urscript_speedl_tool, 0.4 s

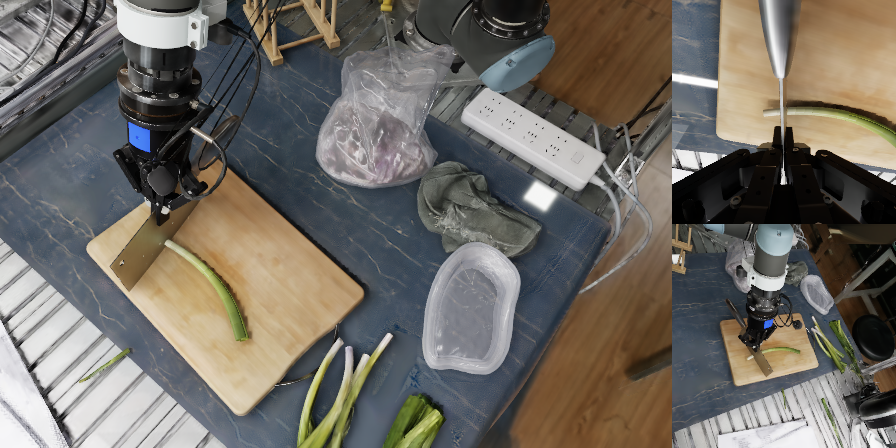R -211 669 390, -16 94 -30, 88 0 -47, 3. Camera 754, 3 87 49, 100 -4 0

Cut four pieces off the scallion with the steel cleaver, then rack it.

speedl(in_tool([-0.003, 0.008, -0.006, 0.00, 0.00, 0.00]), a=5)
rq_move(254)
